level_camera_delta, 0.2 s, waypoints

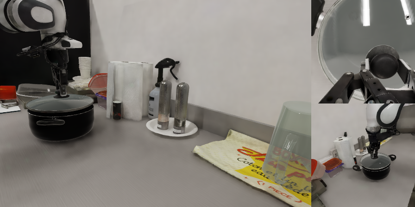R -356 167 748, 2 100 4, -63 -2 78, 45. Camera 329, 1 25 97, 100 -5 0

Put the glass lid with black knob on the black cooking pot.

R503509499502500498460
